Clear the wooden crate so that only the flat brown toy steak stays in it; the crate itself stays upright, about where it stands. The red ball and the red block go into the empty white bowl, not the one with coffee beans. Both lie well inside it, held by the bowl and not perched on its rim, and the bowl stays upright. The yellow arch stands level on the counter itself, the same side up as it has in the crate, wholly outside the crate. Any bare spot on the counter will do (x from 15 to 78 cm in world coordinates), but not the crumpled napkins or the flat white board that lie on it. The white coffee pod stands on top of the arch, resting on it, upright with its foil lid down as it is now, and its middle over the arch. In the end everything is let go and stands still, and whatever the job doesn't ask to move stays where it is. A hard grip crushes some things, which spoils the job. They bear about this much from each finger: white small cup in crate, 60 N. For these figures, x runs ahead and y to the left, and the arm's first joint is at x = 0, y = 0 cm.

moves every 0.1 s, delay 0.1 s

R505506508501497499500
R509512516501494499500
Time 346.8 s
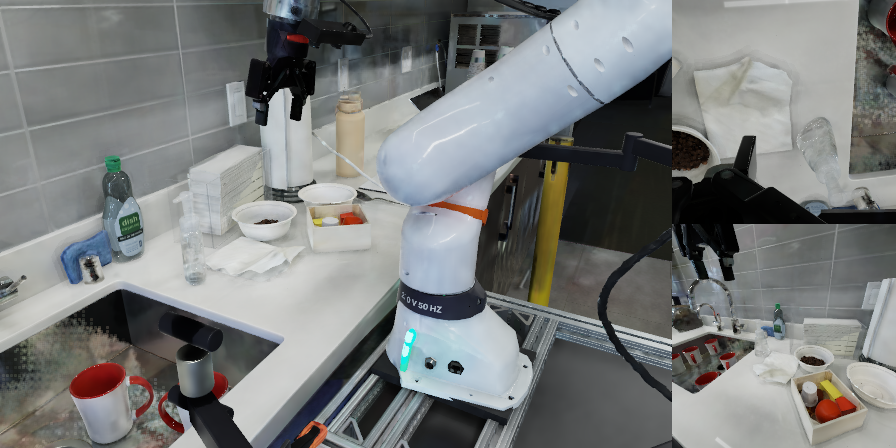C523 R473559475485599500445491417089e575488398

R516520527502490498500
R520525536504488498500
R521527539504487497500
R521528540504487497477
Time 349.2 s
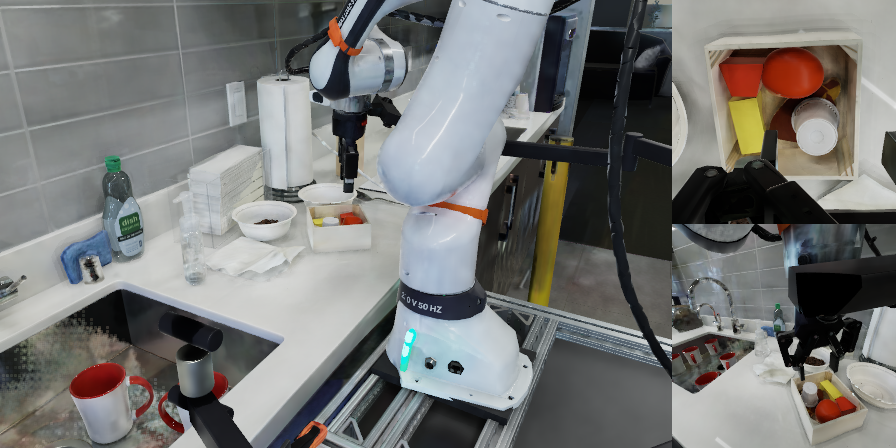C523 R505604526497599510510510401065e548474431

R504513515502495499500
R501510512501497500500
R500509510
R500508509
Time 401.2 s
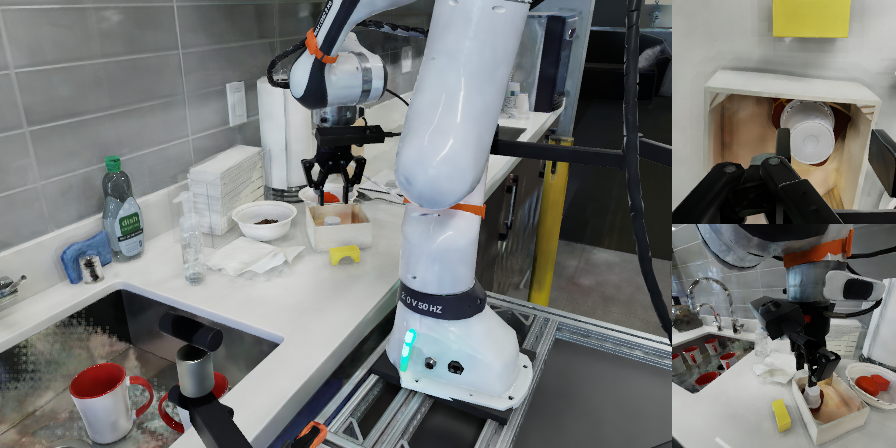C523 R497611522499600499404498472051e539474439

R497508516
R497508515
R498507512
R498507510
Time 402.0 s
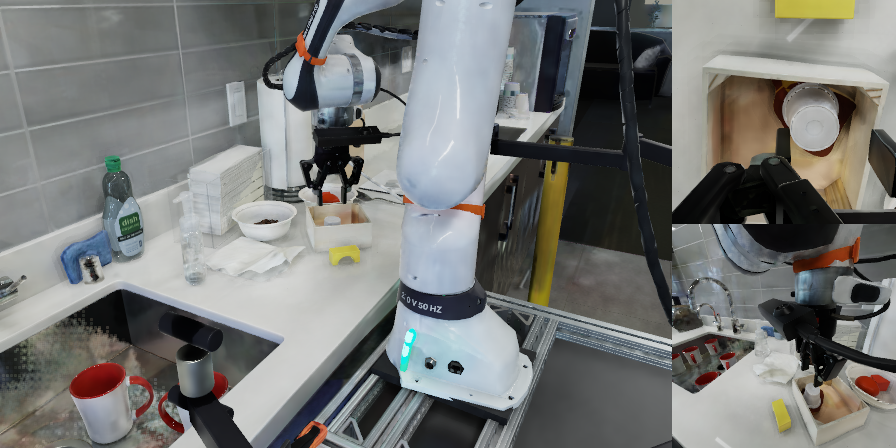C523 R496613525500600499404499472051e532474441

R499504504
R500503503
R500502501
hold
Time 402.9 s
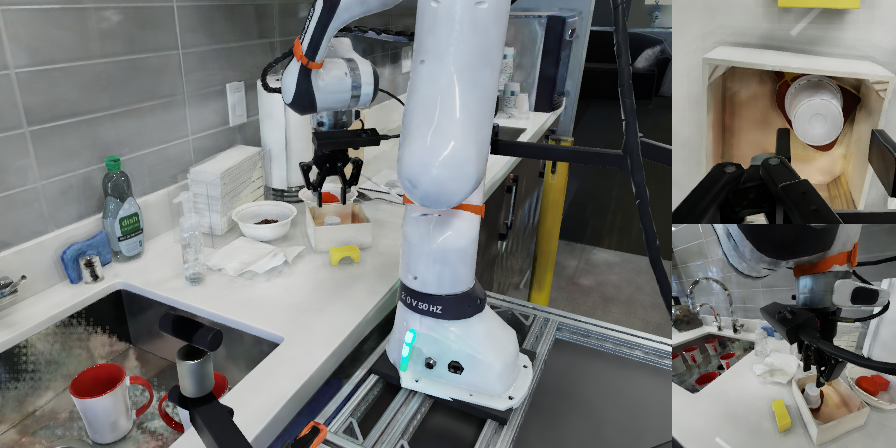C523 R496614527500600501404500472051e530475442

R502518501
R504522500
R503522499
R502522499
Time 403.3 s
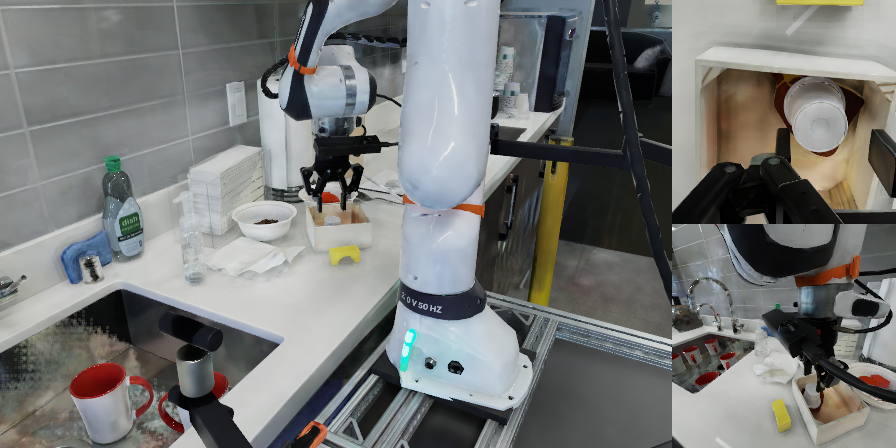C523 R496618527499600500404499472051e524476443

R501520498
R501518498
R501515498
R501514499
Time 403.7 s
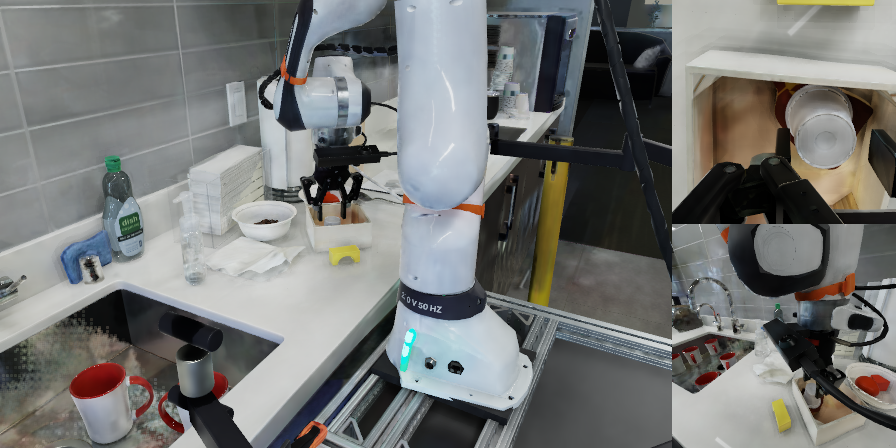C523 R496623527499600501404500472051e518477445

R502513499
R502512500
R502509500
R501506500
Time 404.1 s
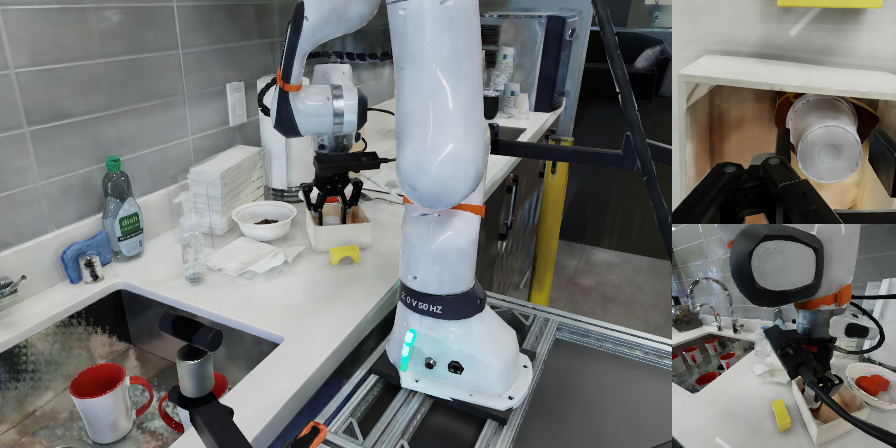C523 R496626527500600501404500472051e514479446

R500503500
hold
hold
hold
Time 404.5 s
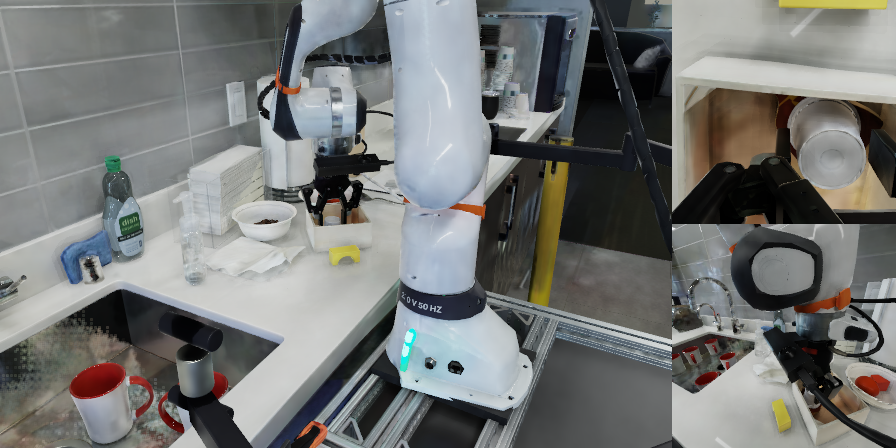C523 R496627527500600501404500472051e513479447

hold
hold
R500500500500499500460
R500500500500499500460
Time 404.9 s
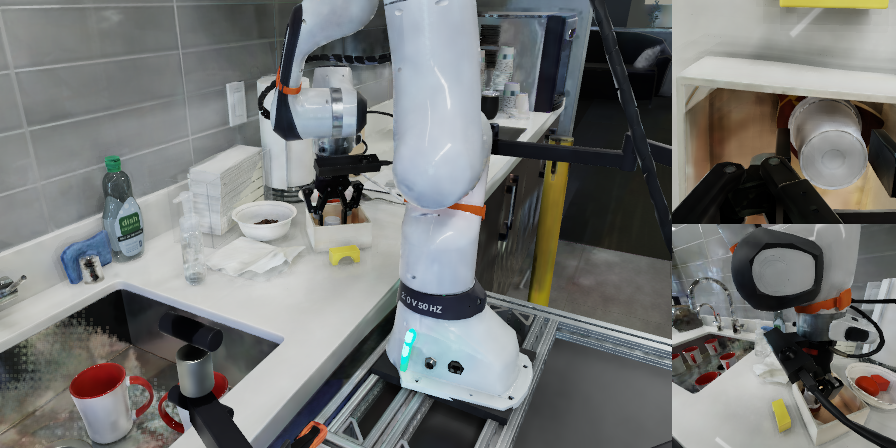C523 R497627527500600501404500472050e513479447

R500500500500500500460
R500500500500500500461
R500500500499500500468
R500500500499500500468
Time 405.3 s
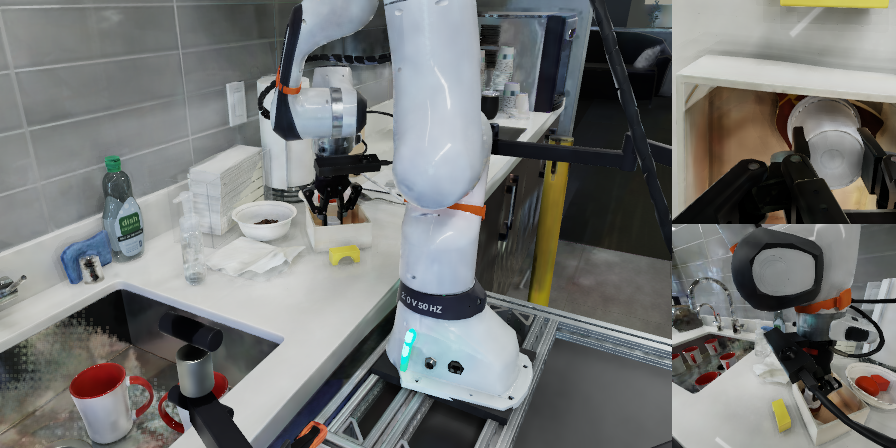C523 R496627527500600501404500471033e513479447

R500500500499500500468
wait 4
R500494499
R500487499
R500472499
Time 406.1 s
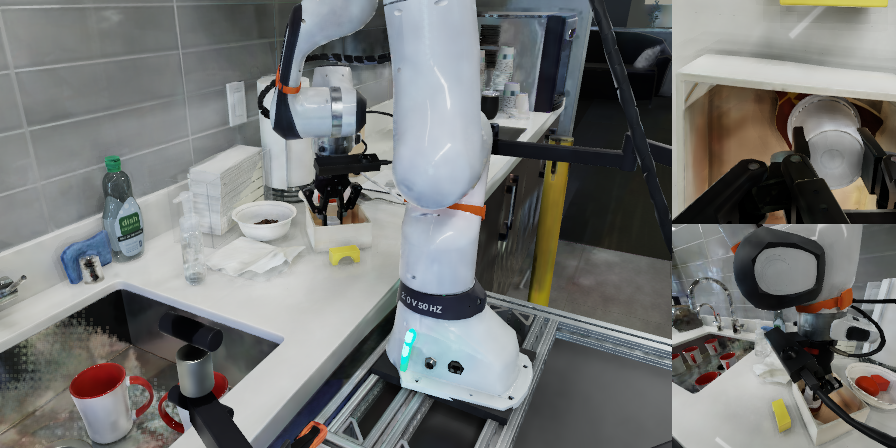C523 R496627527500600500404500471033e514479447

R501457498
R502447483
R503444468500502504490
R505458452500503505490
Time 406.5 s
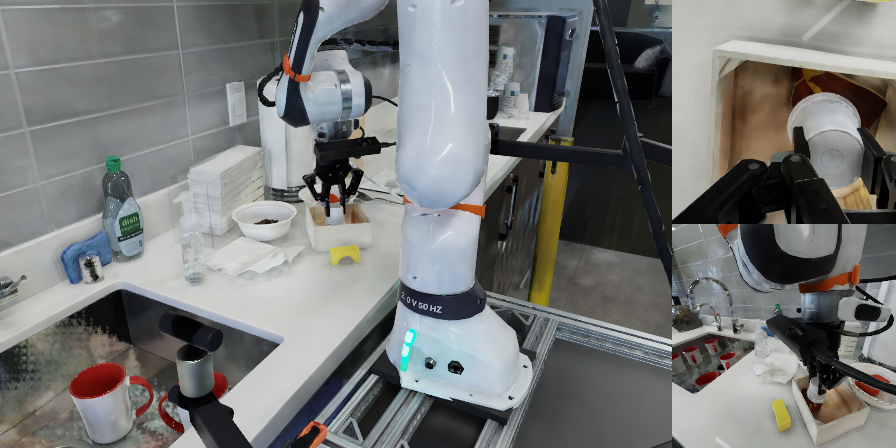C523 R499618529505600500405505469033e523477444

R505474444500503507490
R505487443500502507490
R501494455500501506490
R500498462501501504490
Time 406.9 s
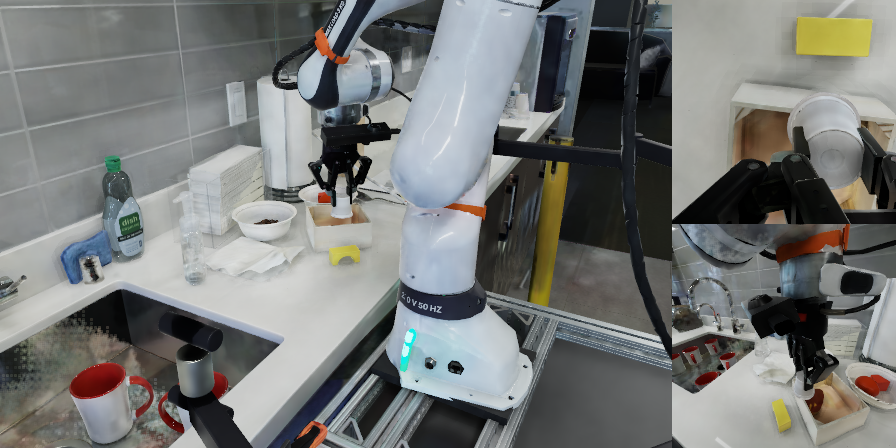C523 R502610518503600499404502471033e545474436

R500500468
R501501470
R501501473
R501501476
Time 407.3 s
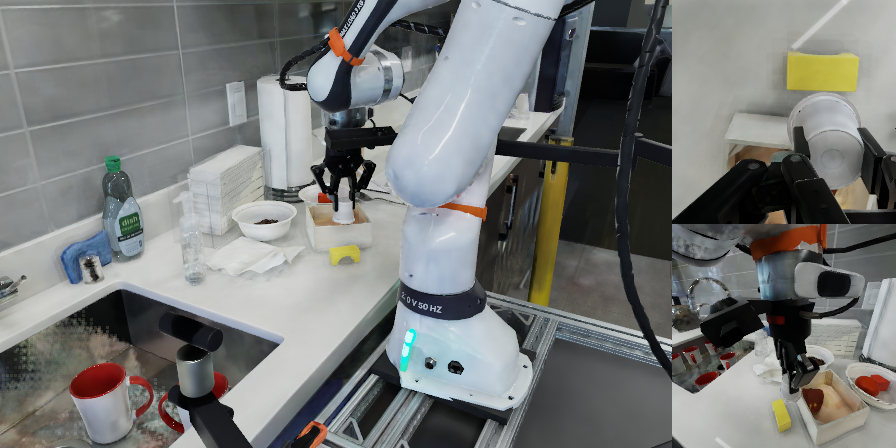C523 R503610511501600499404501471033e553475431

R500503480
R499505483
R499507486
R498509488
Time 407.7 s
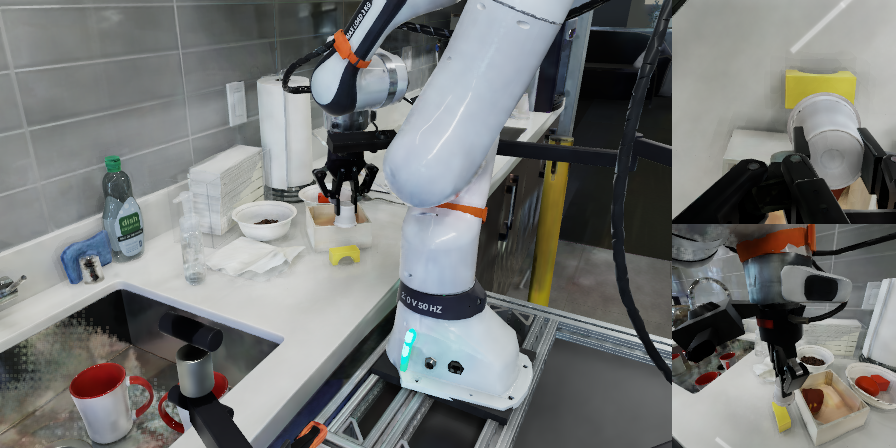C523 R504611507501600499404500471033e555475429

R498508490
R497507492
R498506493
R498505494
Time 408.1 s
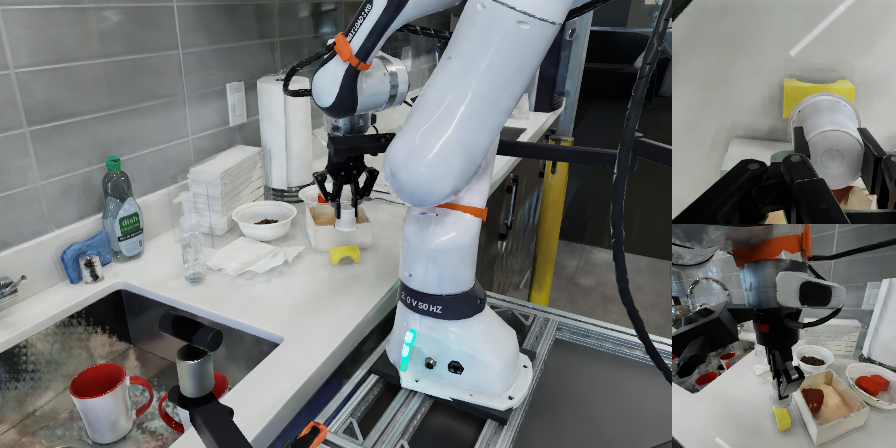C523 R504612506501600498404500471033e555475429

R498504495
R497504495
R497504495
R497503495
R498502496
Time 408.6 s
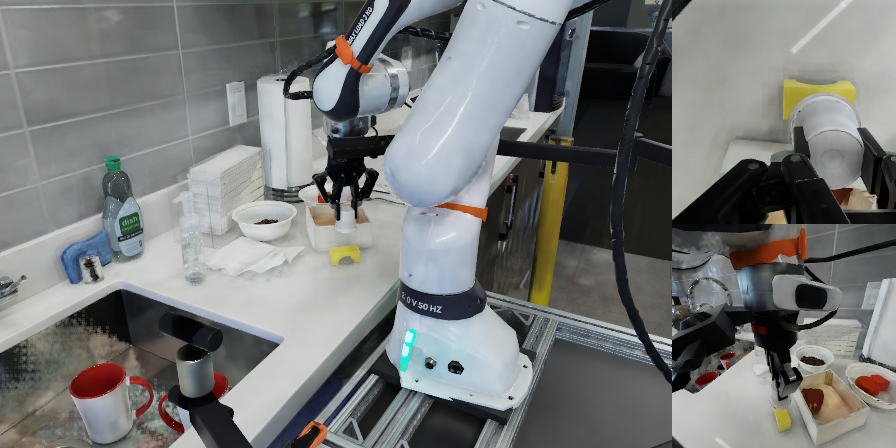C523 R504613505501600500404501471033e555475429

R498500497
R499499499
R499498500
hold
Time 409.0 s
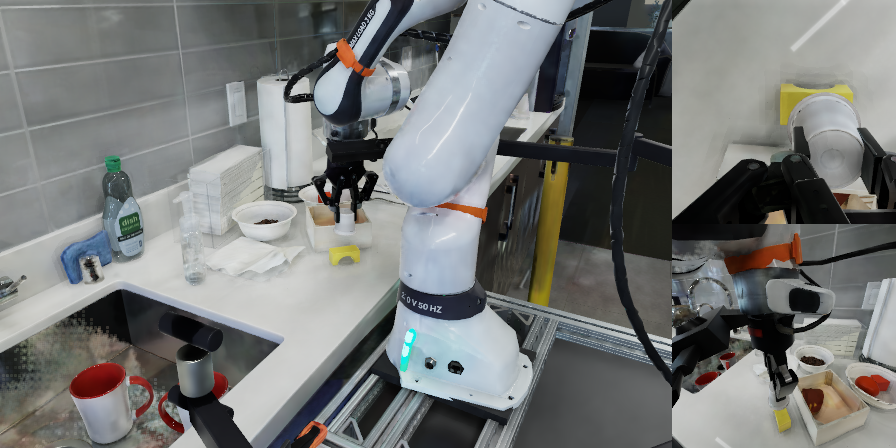C523 R503614504500600501404501472032e556475429

hold
hold
hold
hold
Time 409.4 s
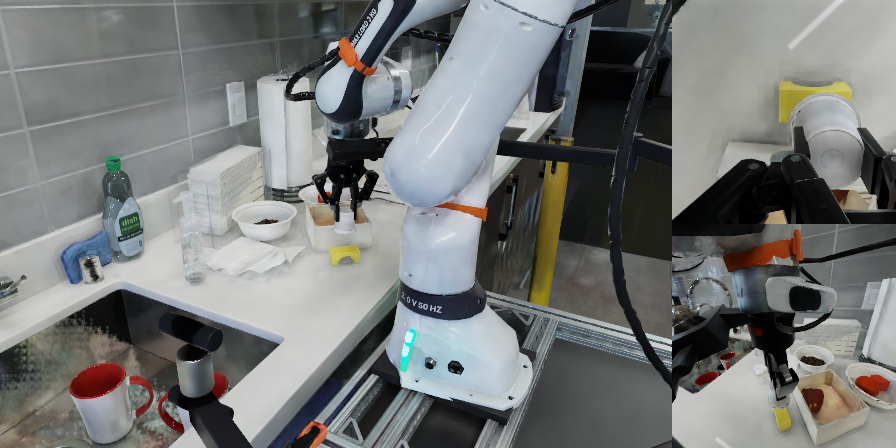C523 R503613505499600501404500472032e556475428

hold
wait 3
R501508500
R500514501
R500514501
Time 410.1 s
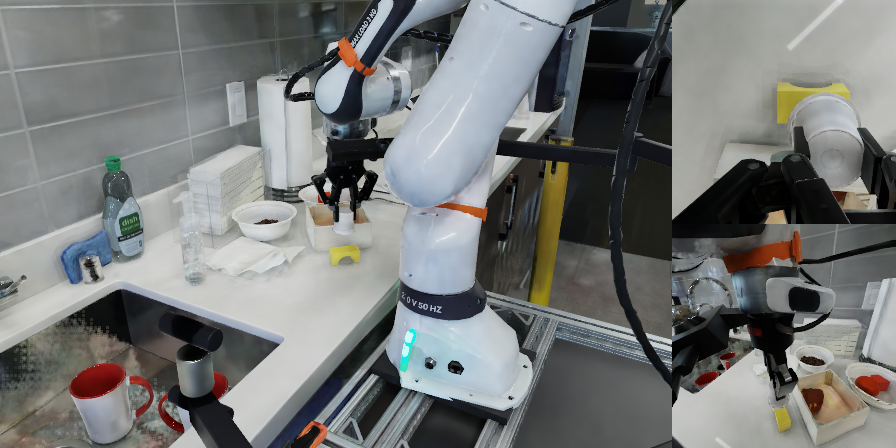C523 R503614504499600500404499472032e556475429

R500517503
R500518504
R499518504
R499517504
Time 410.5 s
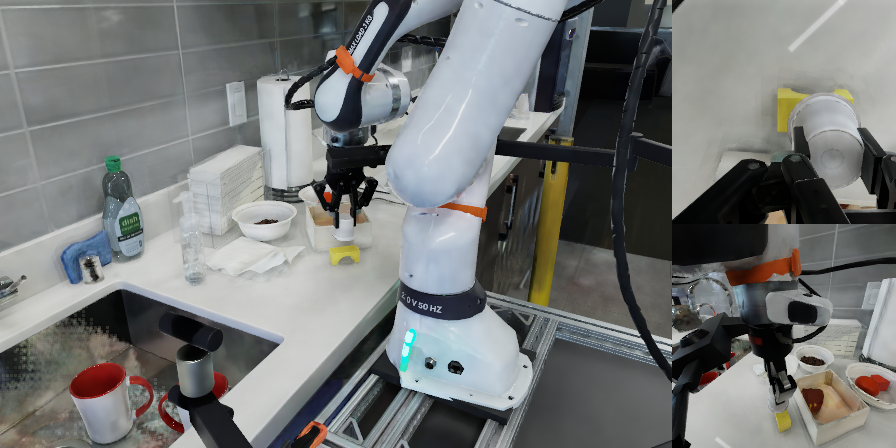C523 R503617504500600500404500472032e553475431

R499514503
R500513504
R500513504
R500513503
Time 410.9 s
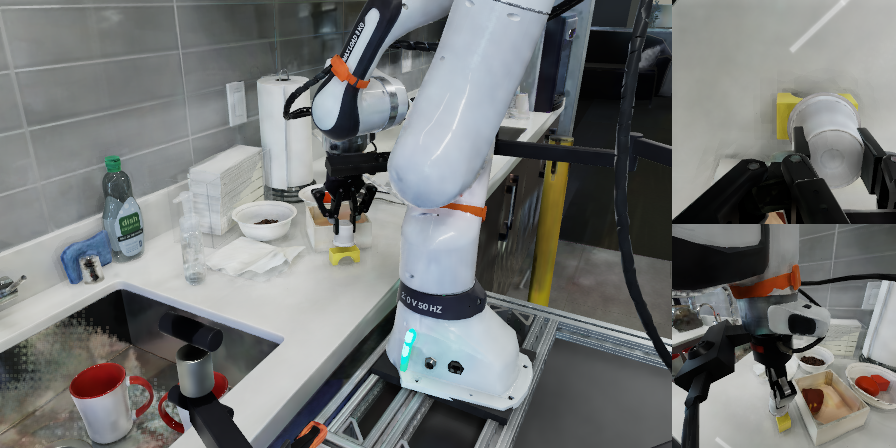C523 R503620504500600500404500472032e549474434

R500512503
R500509503
R500506503
R500504503
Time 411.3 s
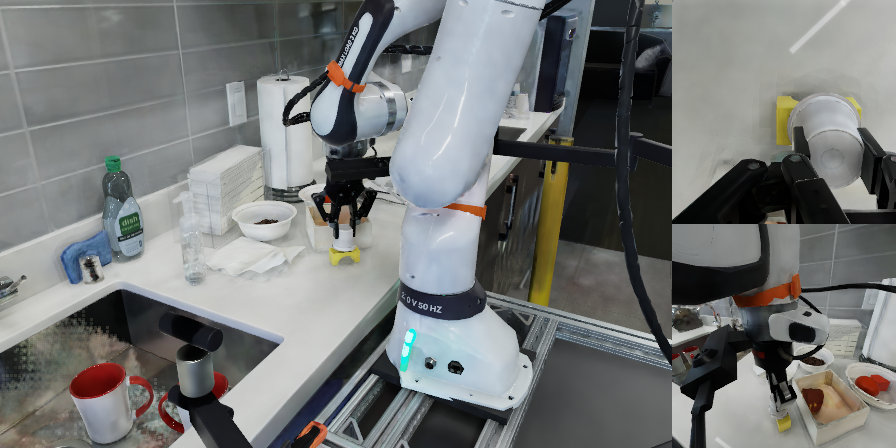C523 R503623504500600500404500472032e546474436

R500503504
R500503504
R500503503
R501503502
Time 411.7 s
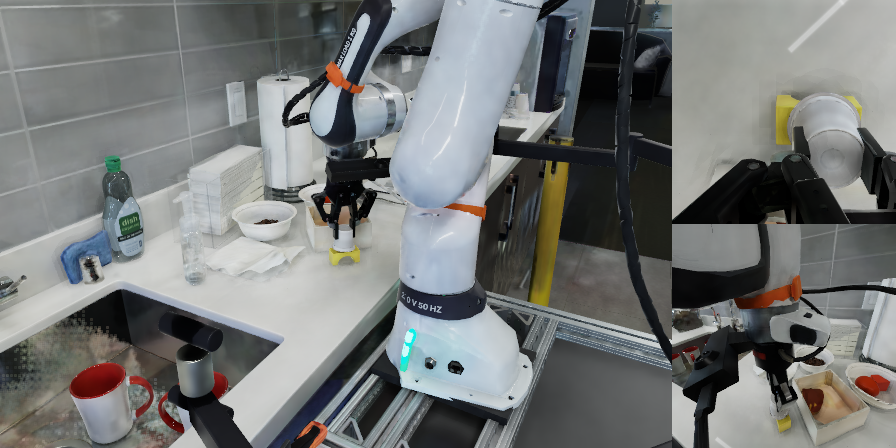C523 R503623504500600500404500472032e545474436

R500502501
hold
hold
hold
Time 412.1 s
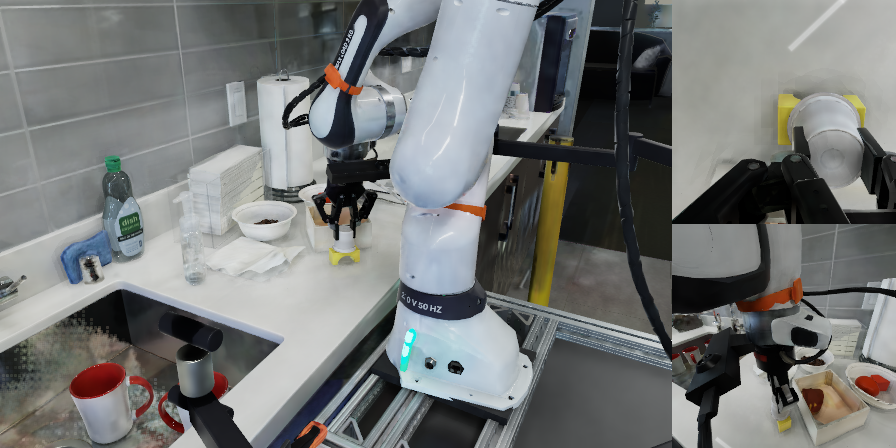C523 R503624505500600501404500472032e544474437

hold
R500500500499500500534
R500500500500500500534
R500500500500500499534
R501499501500500499526
